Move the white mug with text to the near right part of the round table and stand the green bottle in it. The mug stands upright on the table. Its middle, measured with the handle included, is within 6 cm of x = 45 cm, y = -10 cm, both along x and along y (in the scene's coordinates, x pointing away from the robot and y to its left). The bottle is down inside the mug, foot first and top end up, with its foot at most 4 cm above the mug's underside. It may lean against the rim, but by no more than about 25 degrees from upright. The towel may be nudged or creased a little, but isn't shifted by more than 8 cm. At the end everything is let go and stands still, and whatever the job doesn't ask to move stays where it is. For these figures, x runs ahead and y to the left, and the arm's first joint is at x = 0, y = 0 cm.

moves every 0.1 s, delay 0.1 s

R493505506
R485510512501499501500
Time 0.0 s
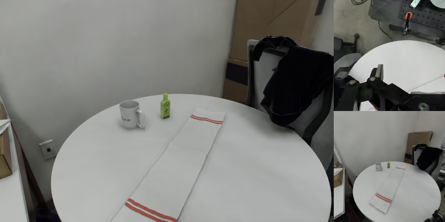C528 R582485330521597486420509441087e598420225

R470519524502499503500
R458527533503499504500
R445536543504499506492
R437542550505498506492
R432545554506498508490
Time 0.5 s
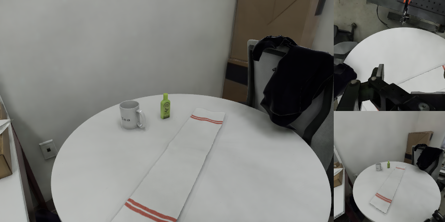C528 R568494342516598492421508439079e595417234

R430546556506498508500
R430545556506498509493
R430543558506498509500
R430542559507497510492
R429542560507497511500
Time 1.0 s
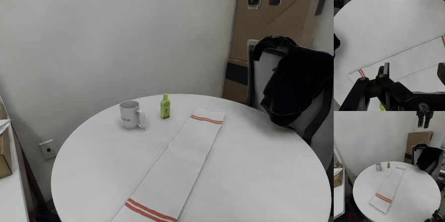C528 R543512362505600503424505435071e587415254

R429542560508497511493
R429542561508497511500
R429543561508496511493
R428543561508495511500
R428544562508494511493
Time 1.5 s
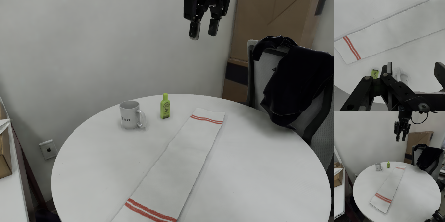C528 R518528382491599514426503432060e575419275

R428546562508494512500
R429548562508494512493
R430551562509494512500
R432555561509494512492
R433557561510494512495
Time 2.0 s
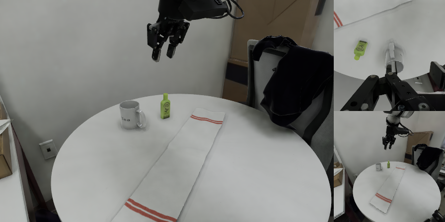C528 R493546401476594524431501428051e562433296

R436561560509494512493
R438564559508495511500
R442568558507496510494
R444570556507496510500
R451566550507496509495
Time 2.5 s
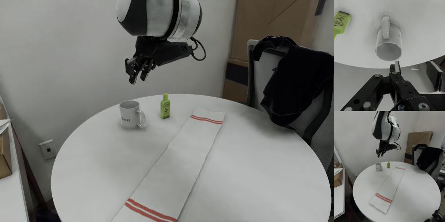C528 R473570417465588531435500424040e552457314

R458561545506497509500
R469546537505498507500
R476532532505498506500
R484515524504499504500
R489504518503499503500
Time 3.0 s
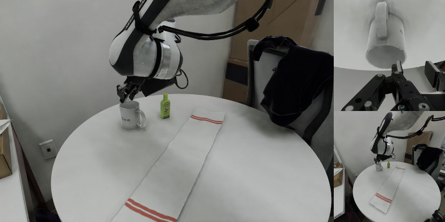C528 R462589426458585533437499423038e547481322

R493498512502499502500
R495496508
R496497505
R497498503
R498500502
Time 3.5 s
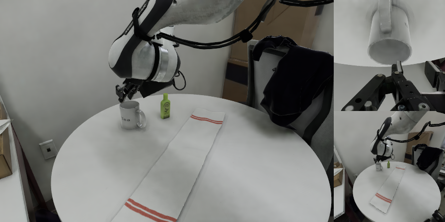C528 R461588429457583535436500423038e546486323

hold
hold
hold
hold
hold
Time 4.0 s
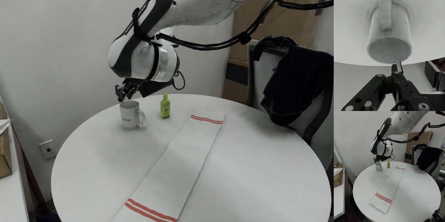C528 R461588430457583534437499422038e546487323

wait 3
R499502500
R497504501
R497505502
R495506503
R494508504501500501500
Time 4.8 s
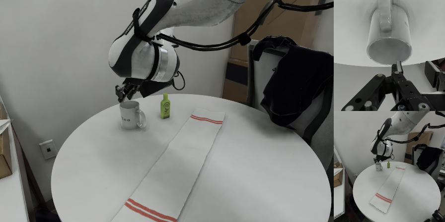C528 R460589430456583534437499422038e546488323

R493507503
R492508504
R492508504
R493506504
R492507504
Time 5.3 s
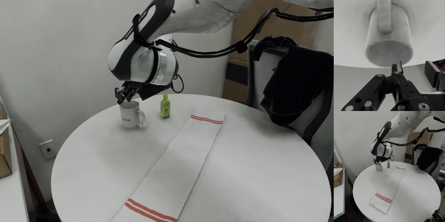C528 R459592431456583534437498422038e546492323

R491507504502500500500
R491506504
R491507504
R491508504
R492507503
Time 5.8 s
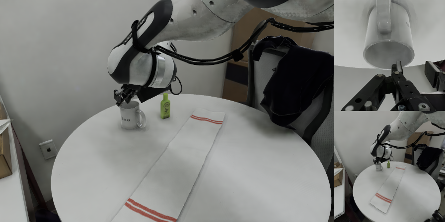C528 R457594432455583534438498422038e545497323

R493508503
R494509503
R494508503
R495509502
R495509502
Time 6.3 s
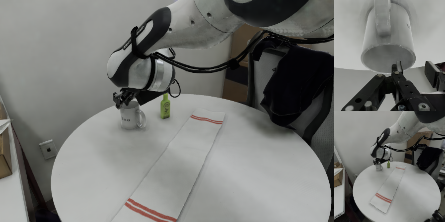C528 R456597432455583534438498422038e544502322

R495508501
R495508501
R495509501
R496508501
R496509500
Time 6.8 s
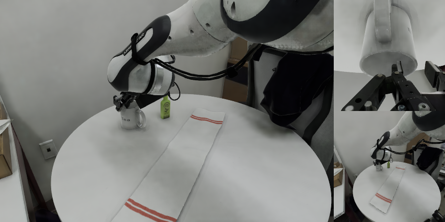C528 R456600433455583534438498422038e544506321

R496509500
R495508500
R495508500502501500493
R495508500502501500493
R495507500502500500495
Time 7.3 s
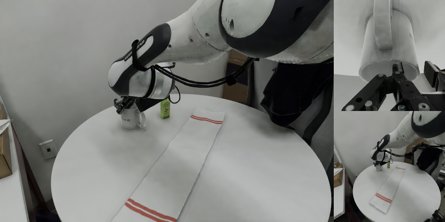C528 R457603433455582534438498422030e544510321

R495505500502500500469
R495502500502500500469
R494500499501500499472
R494499499501500499483
R494500498501500499491
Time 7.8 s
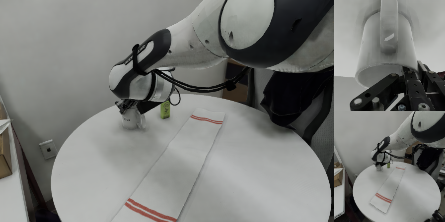C528 R456604433455582534438498422009e544513320

R495500499501500500491
R496500499501501500491
hold
hold
hold
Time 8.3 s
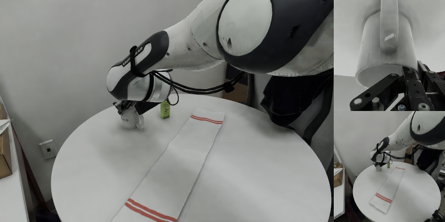C528 R455604433455582535438500422009e543514319

hold
R501496501
R501494501
R501491501
R501488500
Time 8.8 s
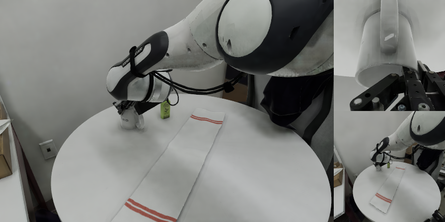C528 R455604433455582535437499422009e543514319

R501487500
R501484500
R501481500
R501481500
R502483499
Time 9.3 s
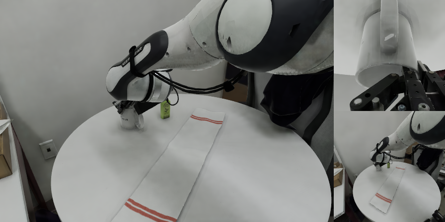C528 R455603433455582536437500422009e543513319

R503485499
R503488499
R504489499
R504489500
R504491498
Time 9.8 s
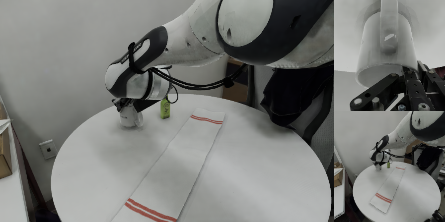C528 R454600434455581537437500423009e543510320

R504497496
R503504492498499498491
R502511490497499498491
R501513491
R500510494
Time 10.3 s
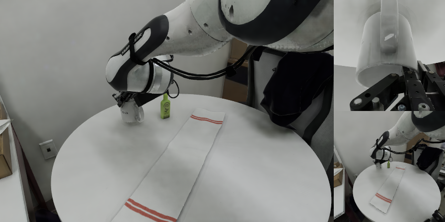C528 R456598433456582536437500422009e543505321

R499504498
R498500501
R498498502
R498498502
R498498502
R498499502
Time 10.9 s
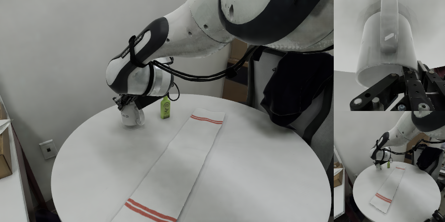C528 R456599432456583535437500422009e543505321

R498499501
hold
R499502500
R499503500
R500503500
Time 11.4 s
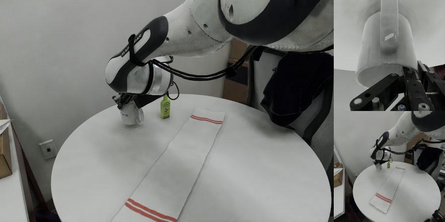C528 R455599433456583535437499422009e543505321

R500502501
R500502501
hold
hold
hold
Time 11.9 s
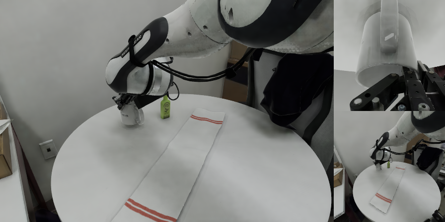C528 R455599433456583535437499422009e543506321

hold
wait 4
R507494495
R514488491
R530480480
R546472469
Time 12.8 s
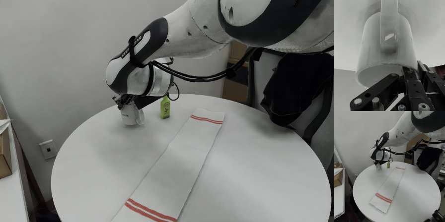C528 R457599433456582537436501423009e546501322

R564473454
R578480437497497499491
R588501412493496496491
R594522390491494495491
R596531376490494494491
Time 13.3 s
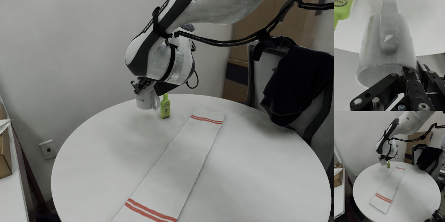C528 R478584435454576545433503426009e559481327

R596530371490493495491
R593523370491492495491
R588514374492492496491
R582501385494493497491
R577486405498494499491
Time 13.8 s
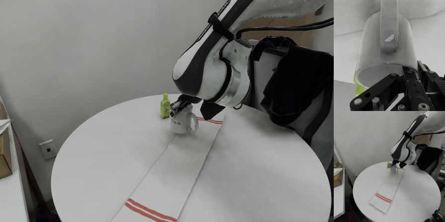C528 R513597404456582537434499425009e585467328

R574477420500495499491
R573474428502496500491
R570475432502496500491
R566477434502496501491
R554482443502496501491
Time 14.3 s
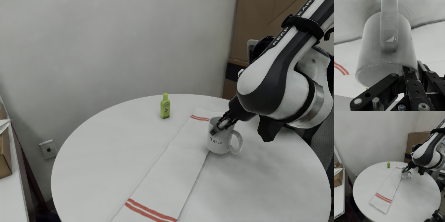C528 R543597382457583535435498424009e609460322

R542486451503497501491
R526490463503497501491
R515493471503497501491
R507497478503497501491
R503501483504497502491
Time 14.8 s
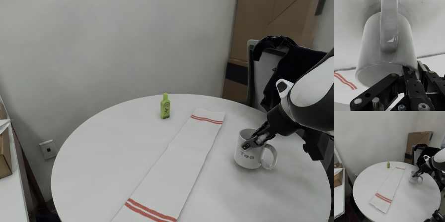C528 R559600369457584534435498424009e623459316

R500504486504497502491
R497506488504497503491
R494503492504498503491e515516499
R492498497505498503491
R491496498504498503491
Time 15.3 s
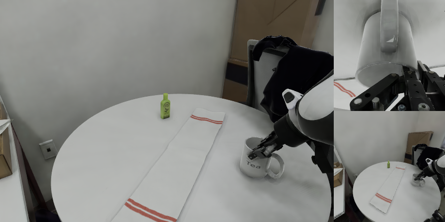C528 R562605366457584534436499423009e625463316

R491497498503499503491
R491497498503499503528
R491497498502499502528
R491497497502499502526
R490495497502499502517
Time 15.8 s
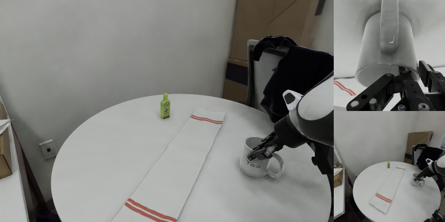C528 R562606367457584534437499423029e626464316

R490493496502499503507
R491493497502499502500
R494494496
R498495496
R500497497
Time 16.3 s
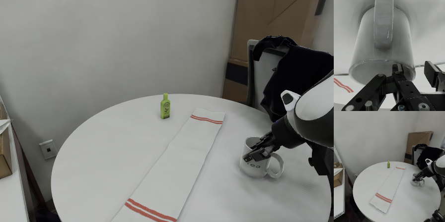C528 R559605366455582535438500422037e627466316

R501498498
hold
hold
R500488500
R500478500
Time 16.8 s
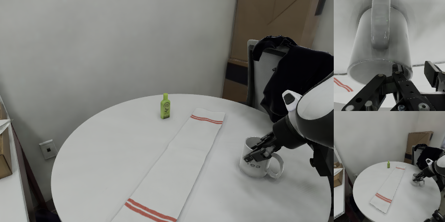C528 R559604366455582536437499422037e628464315

R499457502500501500500
R499439504
R490432519497504498500
R482434532495507496500
R471451548494509495505
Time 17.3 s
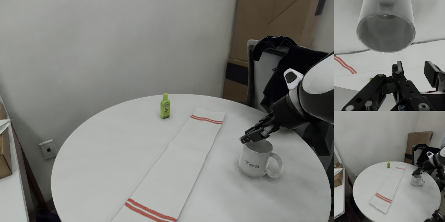C528 R555586372453579539435500424037e624454311

R460465561494511495505
R451480572495512495505
R446488579496512497500
R446493583496513497500
R448496585497513498500
